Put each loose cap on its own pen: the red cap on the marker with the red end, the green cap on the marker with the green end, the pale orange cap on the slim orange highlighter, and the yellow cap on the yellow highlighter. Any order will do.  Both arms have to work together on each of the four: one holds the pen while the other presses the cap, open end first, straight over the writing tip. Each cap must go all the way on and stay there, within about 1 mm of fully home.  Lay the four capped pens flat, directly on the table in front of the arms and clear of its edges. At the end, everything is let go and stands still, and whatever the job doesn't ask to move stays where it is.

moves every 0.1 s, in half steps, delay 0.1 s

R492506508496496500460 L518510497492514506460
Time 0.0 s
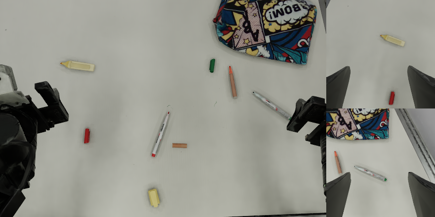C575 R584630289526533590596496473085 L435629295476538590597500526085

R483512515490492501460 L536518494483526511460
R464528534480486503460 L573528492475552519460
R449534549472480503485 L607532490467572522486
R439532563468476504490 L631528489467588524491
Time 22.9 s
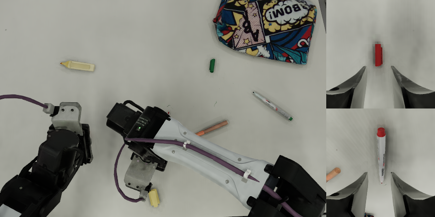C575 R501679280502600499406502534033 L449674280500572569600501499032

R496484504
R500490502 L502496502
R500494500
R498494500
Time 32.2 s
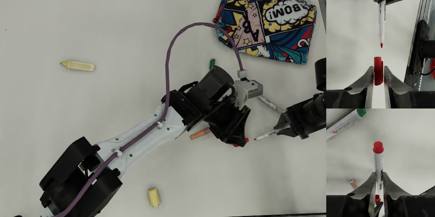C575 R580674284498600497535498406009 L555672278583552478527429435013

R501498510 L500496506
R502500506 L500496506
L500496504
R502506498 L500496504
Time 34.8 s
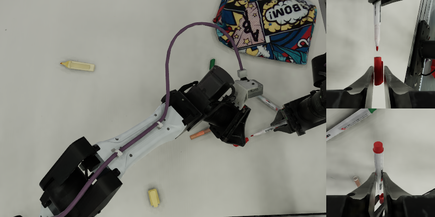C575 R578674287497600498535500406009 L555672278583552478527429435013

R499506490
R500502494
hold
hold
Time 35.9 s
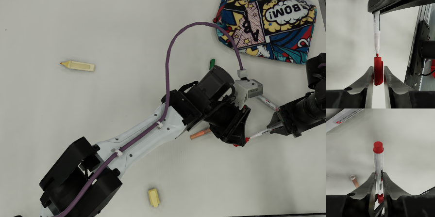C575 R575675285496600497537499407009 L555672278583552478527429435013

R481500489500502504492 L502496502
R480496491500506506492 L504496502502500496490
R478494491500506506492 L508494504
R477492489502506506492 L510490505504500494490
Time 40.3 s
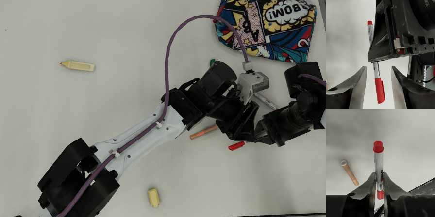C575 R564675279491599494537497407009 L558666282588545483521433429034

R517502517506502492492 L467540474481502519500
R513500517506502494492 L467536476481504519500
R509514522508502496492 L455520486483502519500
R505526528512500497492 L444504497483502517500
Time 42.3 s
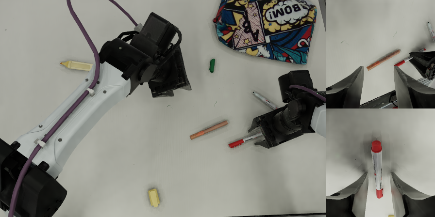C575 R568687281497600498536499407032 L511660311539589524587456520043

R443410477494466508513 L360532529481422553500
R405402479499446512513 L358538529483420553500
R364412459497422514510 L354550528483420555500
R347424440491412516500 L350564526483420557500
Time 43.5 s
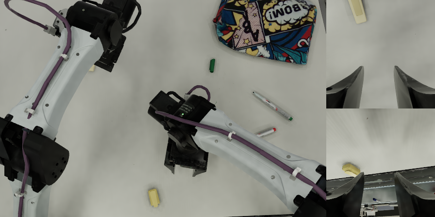C575 R513675257502598480599496489044 L461664334460586530534484593043

R402510421484436505500 L368560495495456556500
R429504440488452503500 L394552488491470548500
R468490464490474503500 L427540474486482537500
R487478481492486504500 L447530471482490531500
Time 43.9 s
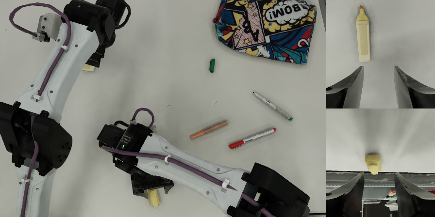C575 R497680245508597477598497522044 L447670339442578524515482597043

R496476492494494504500 L460530470481494527500
R496476494494496502500 L462532468479498525500
R494478494496496504500 L462536464477498525500
R494478494496496504500 L464536464477498525500
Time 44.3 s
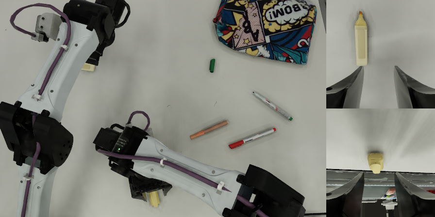C575 R497680244509597476597498525044 L446669340439576524513479597043

R494482496496496504500 L466536464477498523500
R496486496 L474528469479500519500
R498490498 L481510477487500511500
R500496498 L489494485494500506500
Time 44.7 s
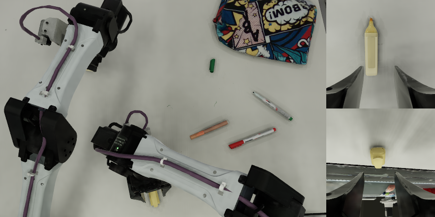C575 R496678243508596474597499526044 L443675337433572517514489598043

L494490494
L498490496
L500492500
L502492502
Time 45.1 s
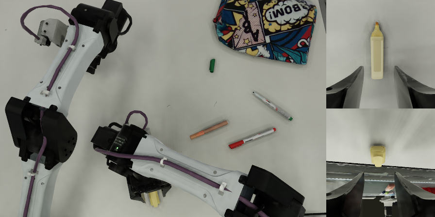C575 R496677243508596474596500527044 L442675335431570515514492599043

L502492502
L504492502
L504492502
L504492502
L504492502
L504492502
L504492502
L504492502
R494508502502502502500 L501498512506502496500
R488518501504502504500 L501506520510502497500
R490534497 L493524518508502496500
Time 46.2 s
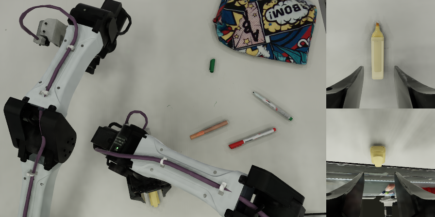C575 R496677243508596474596500527044 L441674335431571516514492599043

R494548494502504502500 L485540515506504498500
R502556492 L480548507500504500500
R505556490498504496500 L480546505
R500548492 L488534507500504500500
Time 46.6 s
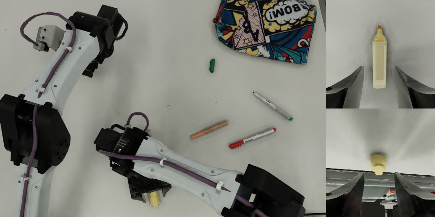C575 R496682243506596474597501526044 L439680335431571516513491599043

R500542492 L496524506
R504538492498502494500 L501512510
R507534490498502494500 L504508506
R507528490498502494500 L502504504
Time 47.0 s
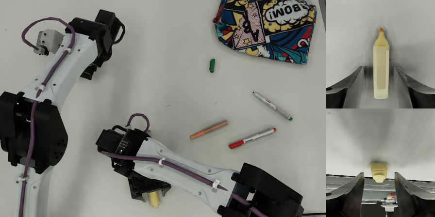C575 R495685243505597475597501525044 L437684335431571516513490599043

R507526490498502494500 L502504502
R507524490496502494500 L502506502
R507524490496502494500 L502506502
R507522490496502494500 L502506502
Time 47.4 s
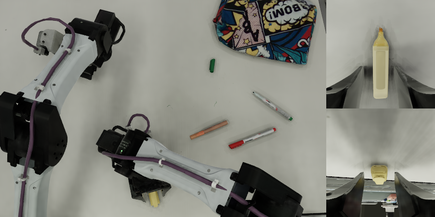C575 R495686243505597475597501525044 L437684335431571517514490599043

R504514492 L502504502
R502506496 L500504500
R502506496 L500504500
R502506496 L500504500
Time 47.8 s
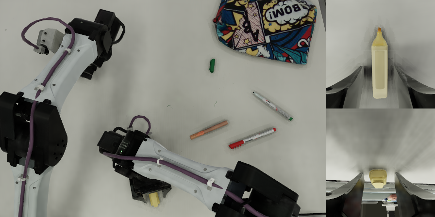C575 R496687242507596473597500524044 L437684335432571517515490598043

R502506498 L500504500
R502506498 L500504500
R502506498 L500504500
R502506496 L500504500
R502506496 L500504500
R502506496 L500504500
R502506496
R502506496500498498460 L500504500498500500460
R502506498500498498460 L500504500498500500460
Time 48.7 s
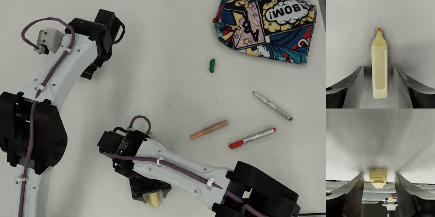C575 R496687242507596473597500524039 L437684335432571518515490598037

R500504498500498498467 L500504498498500500469
R500504504502500500478 L500504498498500500478
R500504504502500500478 L500504498498500500478
R500504504502500500478 L500504498498500500478
R504492500500500496490 L498492494496500502490
R510480499500500494490 L497482488492500502490
R512454507500504496490 L511460491490508495490
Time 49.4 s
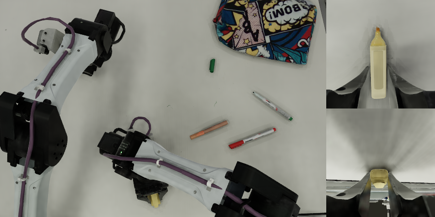C575 R496687241507596472597500524023 L437684335432571517515491598023

R509430517500508498490 L524444493486516491490
R521418551502522500490 L561440489479540479490
R530406586504536504490 L591436483474560471490
R544404616506550506490 L618438470470580464490
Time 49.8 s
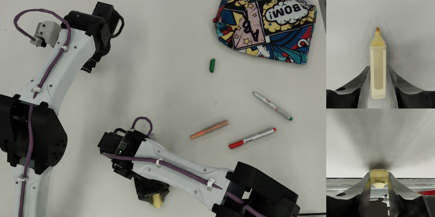C575 R498686242510595471598496522023 L440679335436574518522496597023

R555398637506560508490 L640430465472594460490
R557398639507560510490 L646430464478602461490
R557402633509558511490 L644436467484606461490
R562410625508558508490 L638450467490610465490
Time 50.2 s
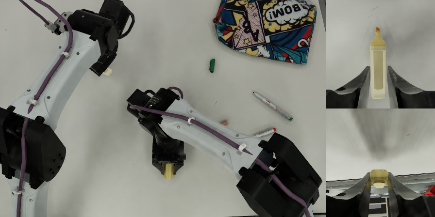C575 R507681261503595469600495493023 L457672330457587527559504581023

R566414624508558508490 L636458469494612466490
R570420624508558508490 L636460473502614468490
R572426626510558509490 L639458475508614468490
R576438622508558506490 L637460475516614469490
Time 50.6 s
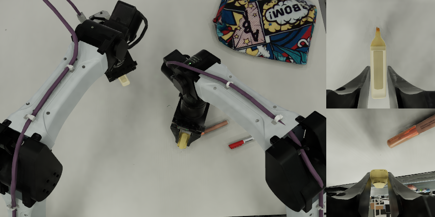C575 R517676280494596472593495465023 L474670324485593533590500543023

R580450618506558504490 L637460475522614469490
R584466615502558504490 L633462475528614469490
R588478611500560504490 L633462479534614468490
R590482609500560504490 L633462479540614466490
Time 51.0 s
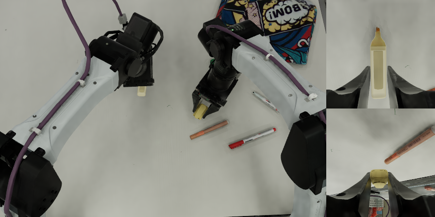C575 R529674299486597478580497440023 L490671318512593535599489494023

R590480609502560504490 L633462479546614466490
R581476604504556506490 L633462475550612465490
R575476596504552506490 L633460475554612463490
R541472560504538506490 L624462472552598465490
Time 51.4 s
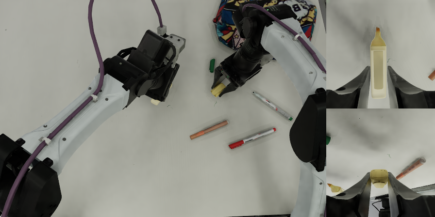C575 R543678315482597483560497420023 L504674312537587532583484447023

R509466528504526506490 L612464474548586466490
R488460503504514506490 L593460485538562472490
R478458495504508506490 L580454498527544473490
R482456493504504506490 L566450509521528477490
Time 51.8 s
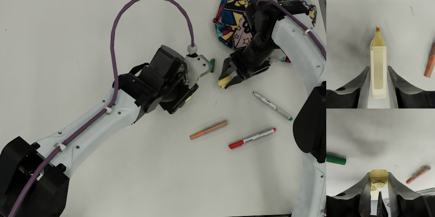C575 R547680320480597484549495413023 L516677307554580526558488419023

R490452499506504506490 L553454515515518479490
R496448506508504506490 L547456514513514481490
R500448508510504507490 L544464510511512483490
R502448508510504507490 L540470506509512484490
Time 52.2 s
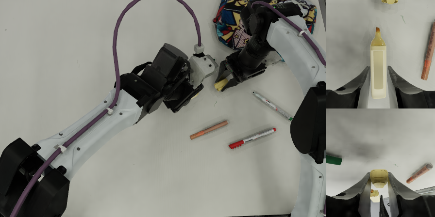C575 R545681318480596482549494413023 L518674308557577527553489416023

R502448506510504507490 L538474504509512484490
R502450506510502507490 L538474504509510484490
R502454506508502504490 L538474506509510484490
R502468502506502504490 L534476504507510486490
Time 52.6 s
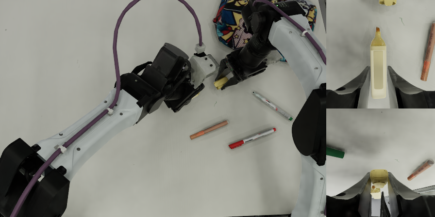C575 R544678319478596485548497412023 L520673308559576527552490415023

R502488500 L524480505505508490490
R504502500 L514488505502504494490
R504508498
R506508498 L496508500
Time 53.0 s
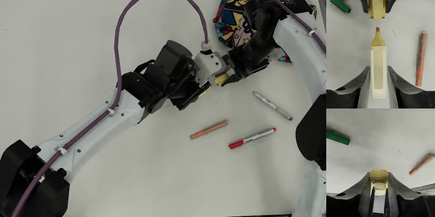C575 R544674319476596488548501412023 L524669309565572527548490413023

R506508498 L494510498
R504508498 L494510498
R502508498 L494510498
R500508498 L494508498
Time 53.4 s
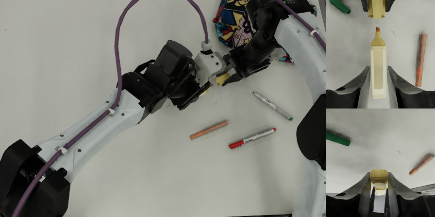C575 R544674320476596488547501412023 L524670309565571526547489413023

R500508498 L494506498
R500508498 L494506500
R500508498 L494506500
R500508498 L494506500
R500508498 L494506498
R500508498 L494506498
R500508498 L496506498
R500508498 L496504498
R500506498 L496504498
R500506498 L496504498
R500504500 L496506498
L496504498
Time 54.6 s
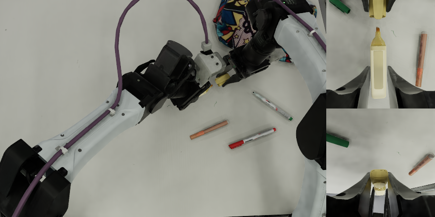C575 R544674319476596487547500412023 L524670308565572526547489413023

L498504498
L498504498
L498504498
hold
hold
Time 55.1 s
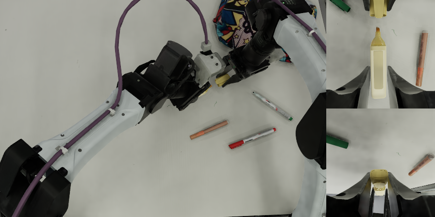C575 R544675319477596487547499412023 L524670308564572526548489413023

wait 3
R496498500
R492498498500500502490
R488500493
R484500491500500504490
R485500489498502506490
R482496493500502506490
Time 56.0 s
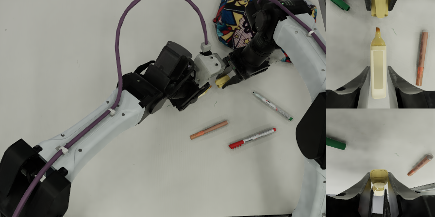C575 R545676318477596485547498412023 L523671308564572526548489413023

R484490497502502506490
R484490501504502506490
R486488501504502504490
R486488503504502504490
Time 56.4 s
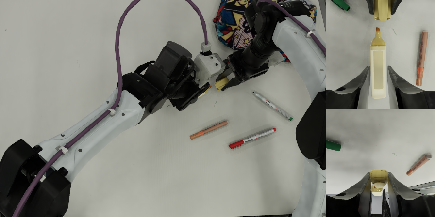C575 R544676317476596483547497412023 L523671308564572526548489413023

R486488503506500504490
R486488503506500504490
R488488503506500504490
R490486503506500502490
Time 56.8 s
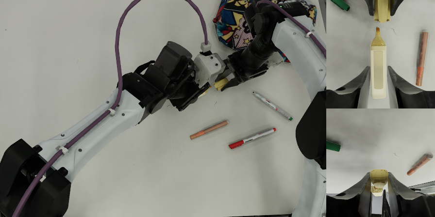C575 R544677317475595483547497412023 L523671308564572526548489413023

R494484506
R498484504
R500484504
R502488502
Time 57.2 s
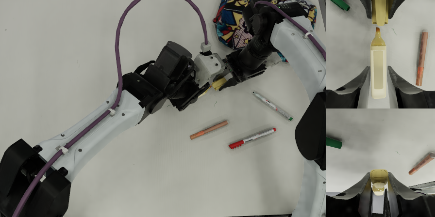C575 R542676317474595485547498412023 L523671308564572526548489413023

R502496500
hold
R502504500
R502504500
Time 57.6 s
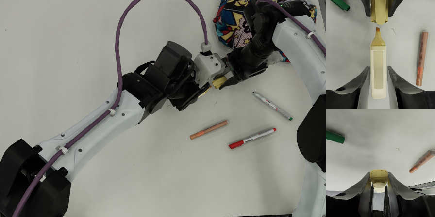C575 R542674318474596486547500412023 L523671308564572526548489413023

R502504500
R502504500
R502504500
R502504500
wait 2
R496504498
R492506496498498500490
R484506493498496500490
R478506491498494500490
R475506489498492500490
R477506489498492500490
R478506491498494500490
R480506491498494500490
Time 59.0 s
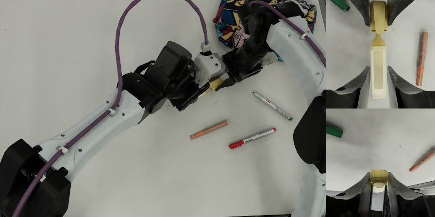C575 R539674316474596485549500413023 L523671308564572526548489413023

R475502487498496502490 L506494504502500496490
R465502480496500504490 L510488507504502494490
R465498478494502506490 L516482509506502492490
R463494476492504508490 L521478511511502491490
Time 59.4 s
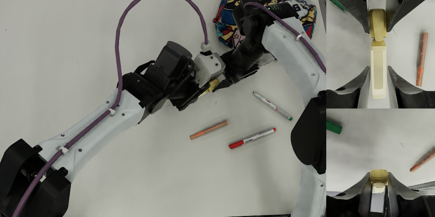C575 R537675315475596485551500414023 L524671308564572526548489413023

R465490476491504510490 L527468517513504487490
R461486472491504512490 L533460522517504485490
R458484470491502514490 L537454524519504481490
R454482468491500514490 L543448528521504479490
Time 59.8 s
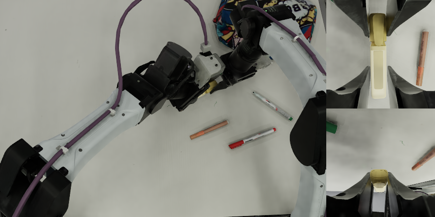C575 R536675315474595484548498412023 L523671308564573526548489413023

R452484469491498514490 L541448528519504479490
R452482469493496514490 L541448526519504481490
R467486480497498510490 L527466519513502487490
R480492491502498504490 L511482511506500494490
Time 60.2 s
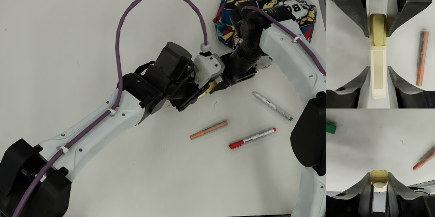C575 R536676315474595484546498411023 L523671308564573526548489413023

R480492491 L511482511506502494490
R480490491 L513480511506502492490
R481490487 L513480511506502492490
R481490487 L513480511506500492490
R481490487 L513480511506500492490
R481490487 L513480511506502492490
R481490487 L513482511506502494490
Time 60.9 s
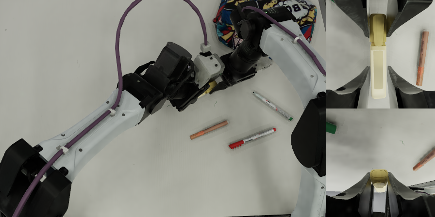C575 R536676315474595485546499411023 L523671308564573526548489413023

R481492489 L513482511506502494490
R483492489 L514482509506502494490
R483492489496498506490 L514482509506502494490
R485492489496498506490 L514482509506502494490
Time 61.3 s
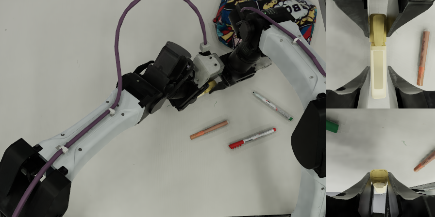C575 R535676315475596486547500411023 L523671308564573526548489413023

R485492489496498506490 L514482509506502494490
R486492491496500506490 L514482509506502494490
R492492494496500506490 L514482507506502494490
R492494494 L514484507506502494490
